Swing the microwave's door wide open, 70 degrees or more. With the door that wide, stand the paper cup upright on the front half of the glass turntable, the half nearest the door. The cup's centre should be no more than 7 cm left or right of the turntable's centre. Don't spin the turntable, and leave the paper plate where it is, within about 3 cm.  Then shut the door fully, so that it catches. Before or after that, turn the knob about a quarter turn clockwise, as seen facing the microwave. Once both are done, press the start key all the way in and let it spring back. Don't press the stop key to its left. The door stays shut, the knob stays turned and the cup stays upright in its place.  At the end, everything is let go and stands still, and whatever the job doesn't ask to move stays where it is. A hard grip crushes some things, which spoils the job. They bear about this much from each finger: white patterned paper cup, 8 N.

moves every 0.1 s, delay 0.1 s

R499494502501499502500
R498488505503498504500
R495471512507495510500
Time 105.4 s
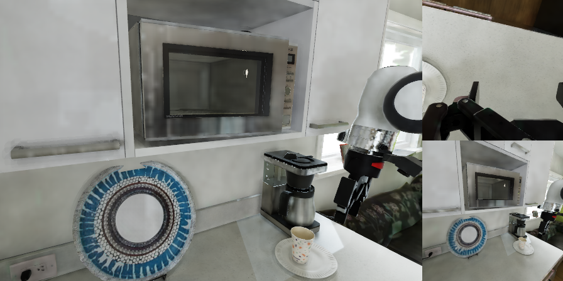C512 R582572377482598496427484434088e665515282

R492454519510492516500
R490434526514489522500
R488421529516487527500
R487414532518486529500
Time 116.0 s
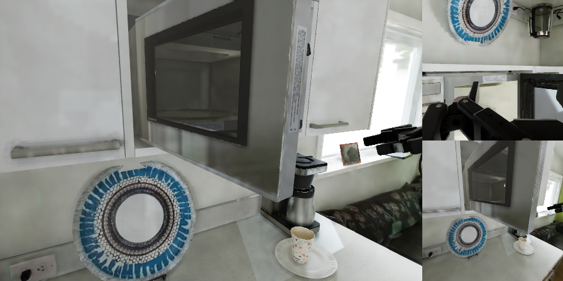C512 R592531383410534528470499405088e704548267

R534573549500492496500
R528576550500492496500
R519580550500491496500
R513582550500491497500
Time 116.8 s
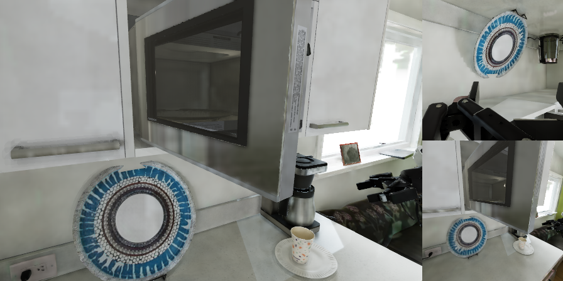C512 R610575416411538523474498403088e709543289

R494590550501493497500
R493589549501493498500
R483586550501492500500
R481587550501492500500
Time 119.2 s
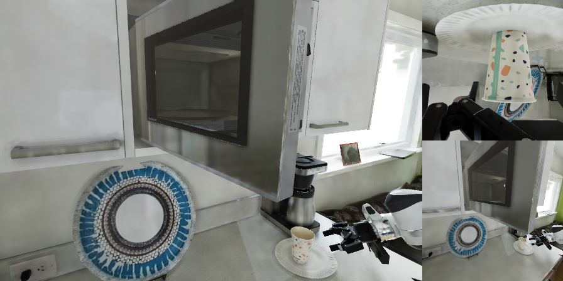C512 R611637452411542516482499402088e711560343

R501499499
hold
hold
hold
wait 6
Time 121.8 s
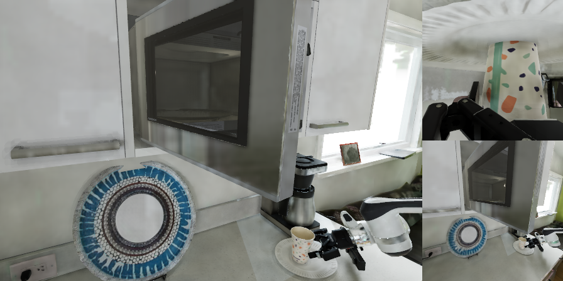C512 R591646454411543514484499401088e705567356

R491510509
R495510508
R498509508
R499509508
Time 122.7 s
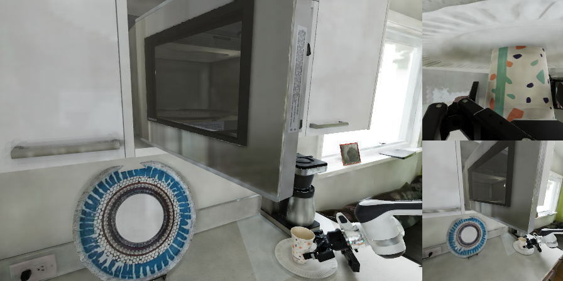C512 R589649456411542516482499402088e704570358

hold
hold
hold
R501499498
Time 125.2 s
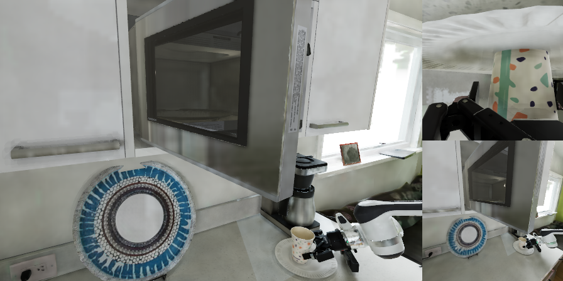C512 R589649456411542516482500402086e704571359

R499500500500500500489
hold
hold
hold
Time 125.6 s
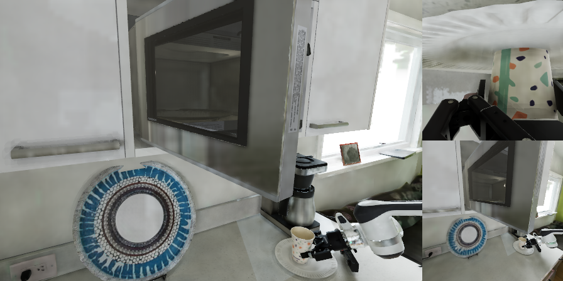C512 R589649456411542516482500402074e704570358

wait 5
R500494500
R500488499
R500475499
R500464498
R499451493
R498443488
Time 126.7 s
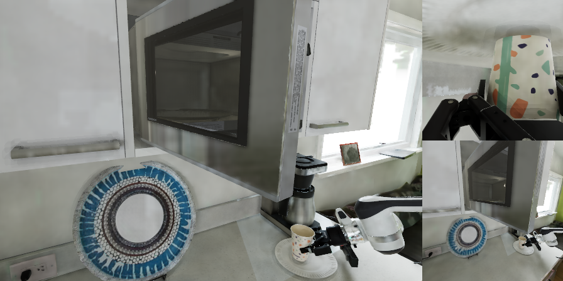C512 R588640457411541517481501402074e704567356

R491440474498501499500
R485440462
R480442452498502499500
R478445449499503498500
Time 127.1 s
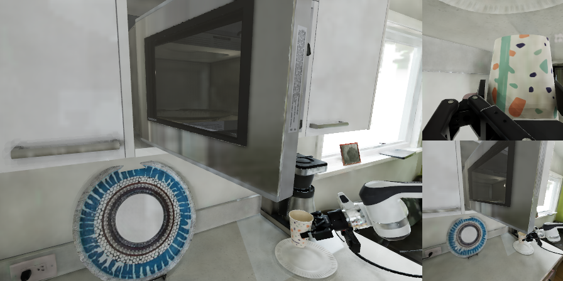C512 R583620449410540516482500402074e705557349

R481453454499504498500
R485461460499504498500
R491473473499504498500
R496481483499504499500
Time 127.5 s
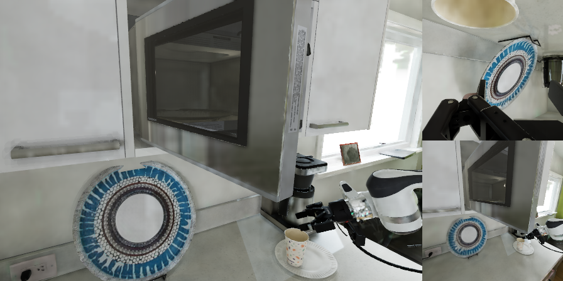C512 R576607436411541517482500402074e705549341

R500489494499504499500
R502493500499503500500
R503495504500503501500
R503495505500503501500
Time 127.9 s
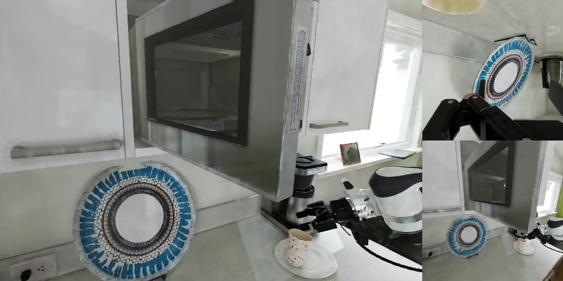C512 R576605433411543517481500402074e705545338

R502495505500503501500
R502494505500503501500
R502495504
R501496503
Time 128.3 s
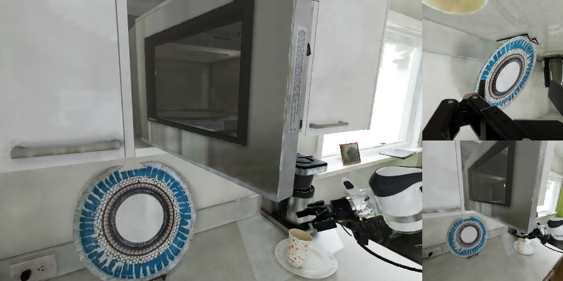C512 R576604434411542519479499402074e705545338

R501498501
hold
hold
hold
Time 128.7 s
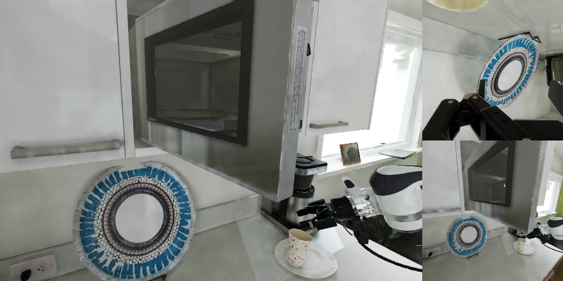C512 R576604434412542520478499402074e705545337

hold
R505503503500499500514
R511506505500499500514
R525514512500499500511
R538522518
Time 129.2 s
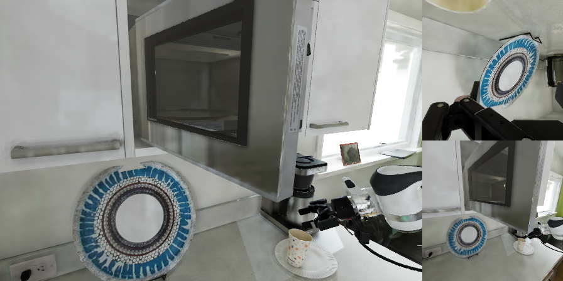C512 R578604435412543521477499403089e705545337

R549529523501496500500
R555531526501495501500
R555531527502494502500
R553531526502494502500
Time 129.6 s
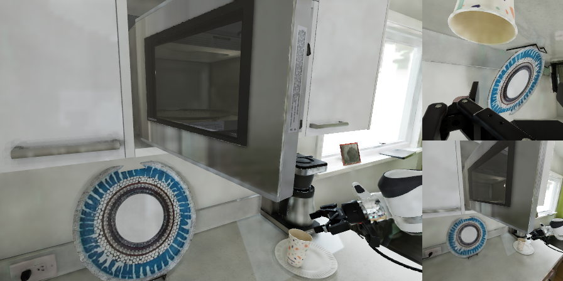C512 R594613442413545521476499403089e708547335

R542537521502494503500
R533544516501494503500
R519549509501494504500
R507550505501494504500
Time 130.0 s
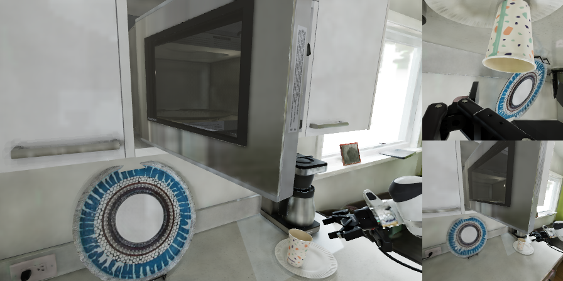C512 R608624447413545520477499403089e711553335

R498541503501494504500
R494532502502495503500
R494520502502495503500
R495513502502496502500
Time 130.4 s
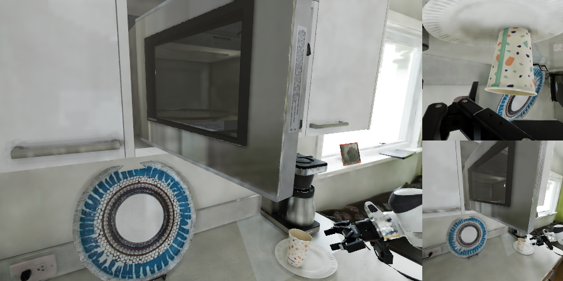C512 R609633447412544518479498402089e713558338

R496510503502496501500
R496509502502496501500
R496509502501496501500
R495510501501497501500
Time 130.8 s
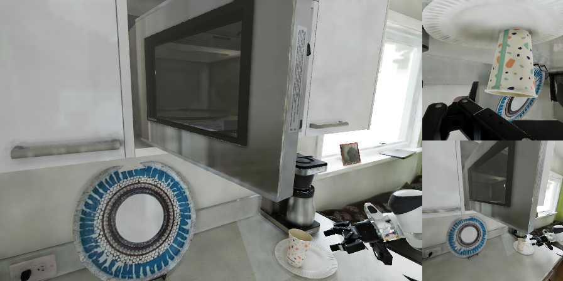C512 R609634448412544519479499402089e713560339

R495508501501497502500
R496506501501498502500
R498502501
hold
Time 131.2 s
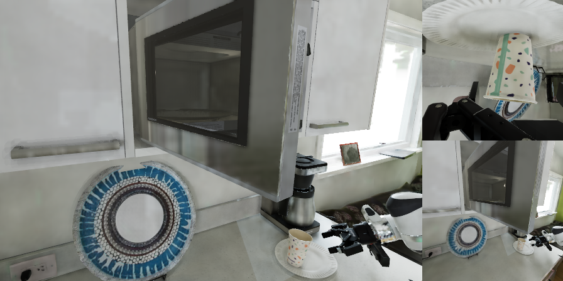C512 R607636448411542517481500402089e714562340

R501498500
R502498499
R501499498
R501499498
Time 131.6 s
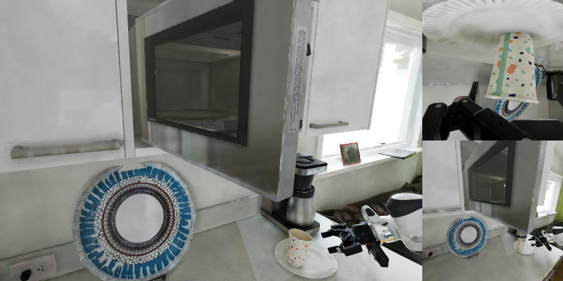C512 R608636449411541517481500402089e714563341

R501499498
R501499498
R501499498
R501499498
R501499498
R501499498
R501499498
R501499498
R500500498
R500500498
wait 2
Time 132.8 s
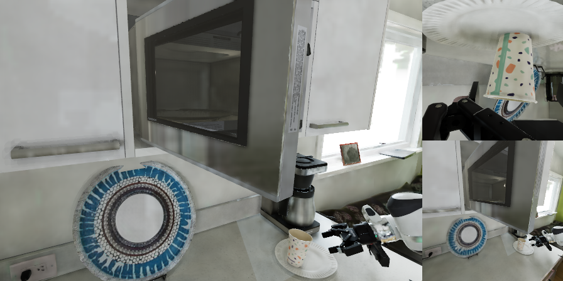C512 R608636448411542517482500402089e714563340

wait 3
R495504501499500500500
R490509502498500501500
R478518503496500501500
R469528505495500501500
R461531508495501501500
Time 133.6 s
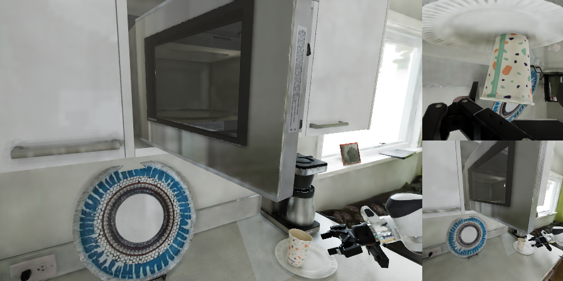C512 R605638446411543514483498401089e713563343

R457530513496502502500
R458523517497503502500
R460519518498503503500
R466515518498503503500
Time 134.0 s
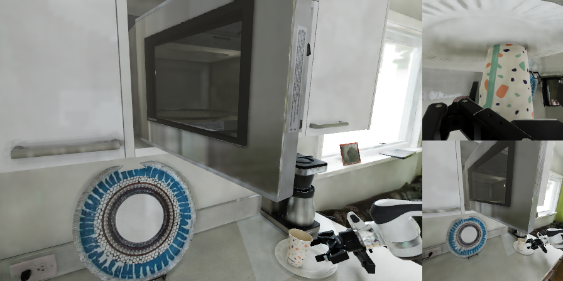C512 R593644447411544512484496401089e709566350

R470513517498503503500
R476512515498503502500
R480511512498504502500
R486510511498504502500
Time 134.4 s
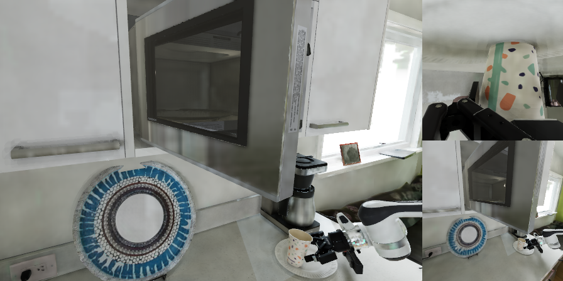C512 R586646448411543512485496401089e706568355

R491509509499503502500
R494509509499503502500
R496509509499503502500
R496508509499503502500
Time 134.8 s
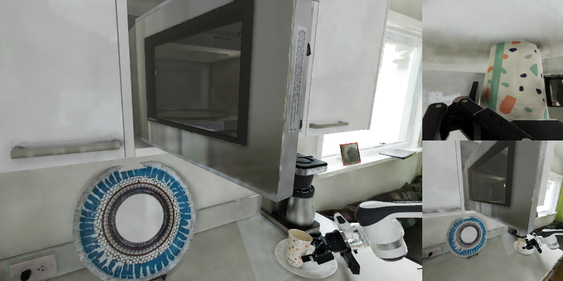C512 R585646448411543512484496401089e705569356

R496508509499503502500
R495507508499502501500
R495505506
R497503504
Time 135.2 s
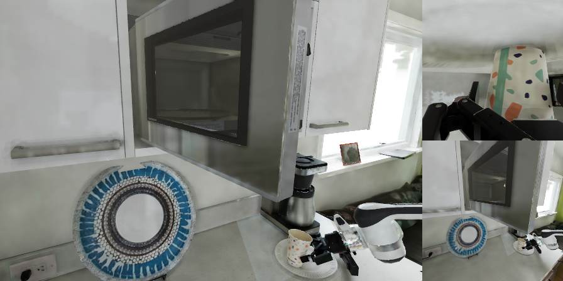C512 R584648450410542514482494402089e705571357

R499500502
hold
R502499499
R502499498
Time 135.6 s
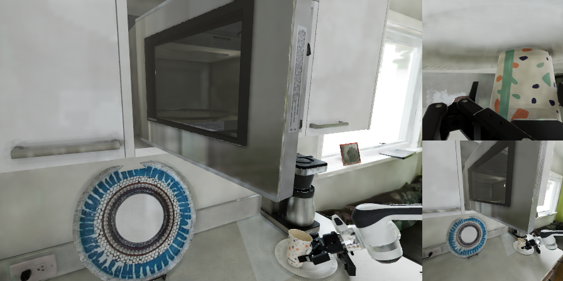C512 R583648451410542514482494402089e705572358

R502499498
R502499498
R502499498
R502499498
R502499498
R502499498
R502499498
R501499497
R500499497
R500499497
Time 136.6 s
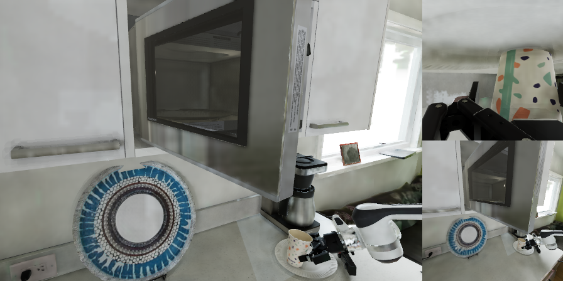C512 R584648451411542514482495402089e705572358

R499499497
R500499498
hold
hold
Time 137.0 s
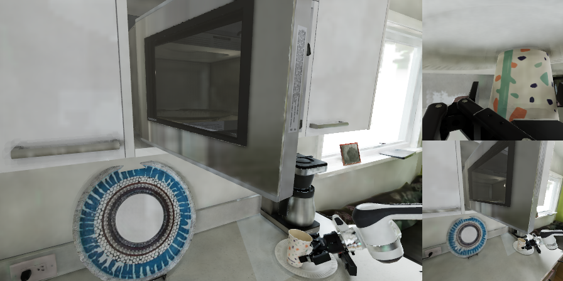C512 R584648450411543514482494402089e705571358

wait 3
R498499500
R497499499
R497500499500500501486
R498500500500500501486
R499500500500500501490
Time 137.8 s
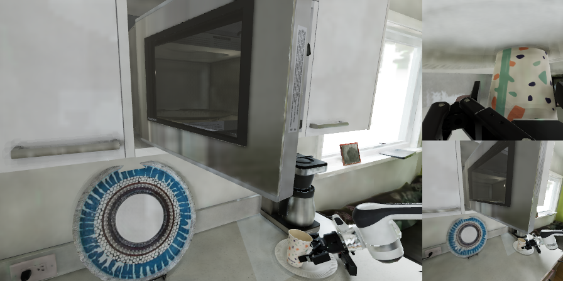C512 R583648450411543514482494402076e705571358

R499500501
hold
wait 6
R499495501
R499490500
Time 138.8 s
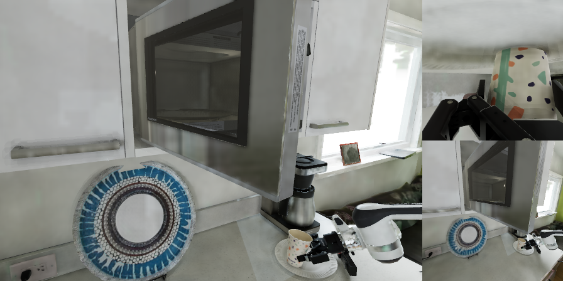C512 R583648450410542514482494402075e705571358

R500482500
R500475498
R501465496502500499500
R501458494503500498500
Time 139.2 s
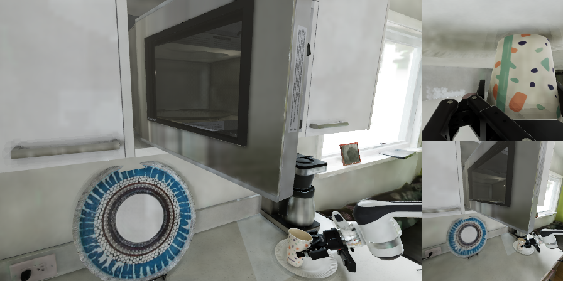C512 R582641451409540515482495402075e706570356

R498453486504500496500
R495451478503501495500
R489452468502501494500
R486454461500502494500
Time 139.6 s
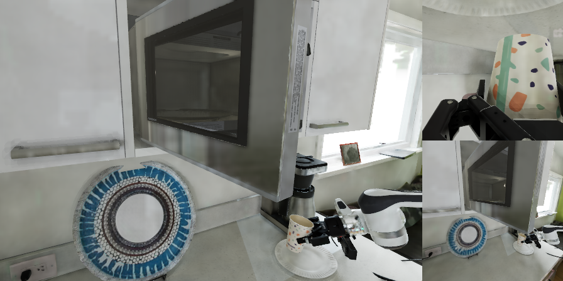C512 R580624448409537516482499402075e707565351

R484458458500503494500
R483461457499504494500
R486468461499504493500
R488475466499504493500
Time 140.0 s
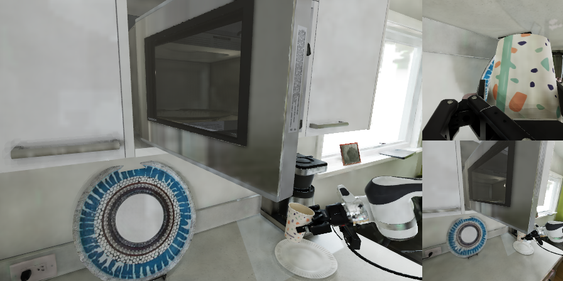C512 R574607436409537517482499402075e708556344

R493486476499504494500
R496494484499504494500
R499502492499503495500
R501506497499503496500
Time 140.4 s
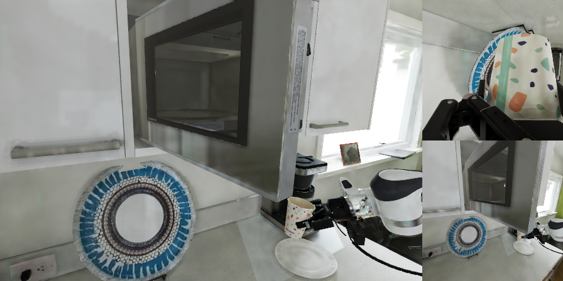C512 R571601430410539517481499402075e707550340

R502508500499503497500
R502507500500503497500
R502507500500503497500
R501507500500503497500
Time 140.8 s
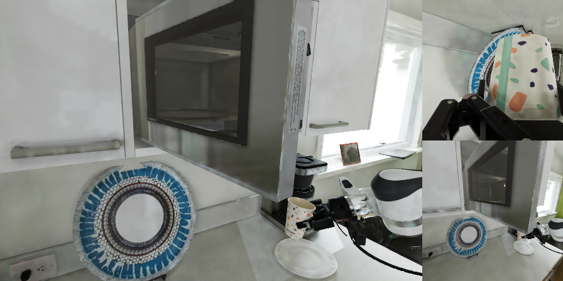C512 R571601430410540518480499402075e707549339

R501506500500502497500
R500505500
R500502501
hold
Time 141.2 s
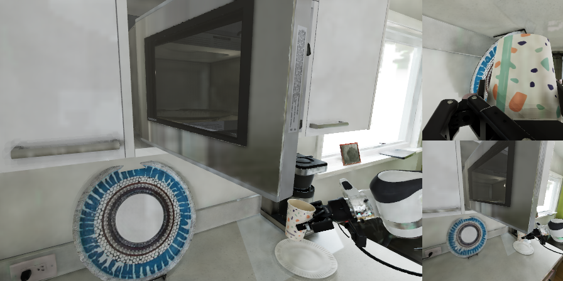C512 R571603429411542519478499402075e706547339

hold
hold
hold
hold
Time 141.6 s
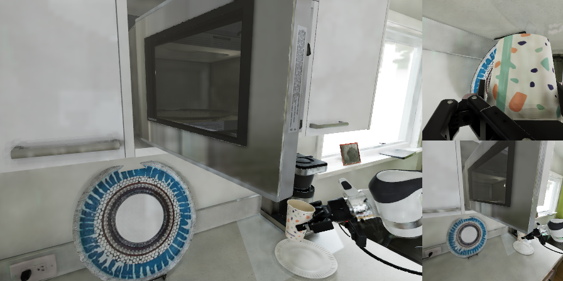C512 R572603430412543520478500402075e705546338

hold
R498493497
R496487493500501501500
R489469481500502501500
R484456471500504500500
R479442458500505499500
R476435451500506498500
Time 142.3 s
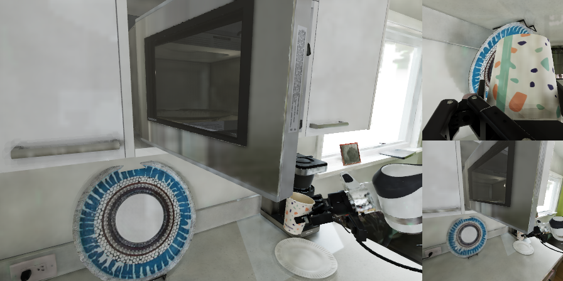C512 R567589423411540522476499403075e705542332

R475434449500507497500
R474434451499509496500
R472433456499510496500
R470431461499511497500
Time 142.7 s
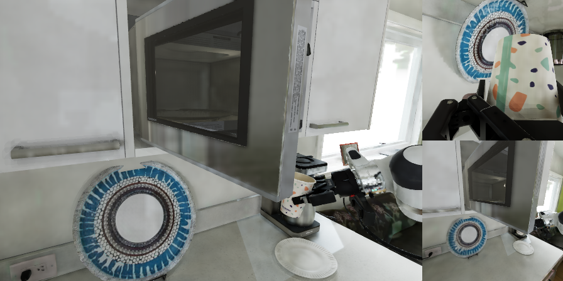C512 R558566407412540527470499405075e700532317

R466429469500513497500
R463425475500514498500
R458421483500515498500
R454418488500516498500
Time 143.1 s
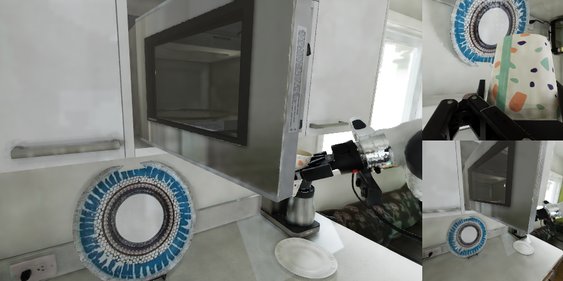C512 R547543395417540538458500409075e688522300

R452417492499516498500
R451415494499516498500
R452414496499516498500
R454413496500516498500
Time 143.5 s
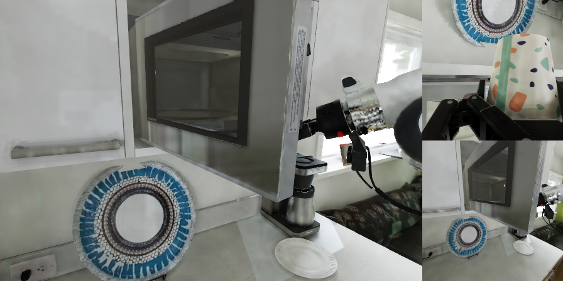C512 R532521389424541550445499417075e669516286

R463418500500515498500
R471424504500514499500
R480434512500512499500
R485443519501511499500
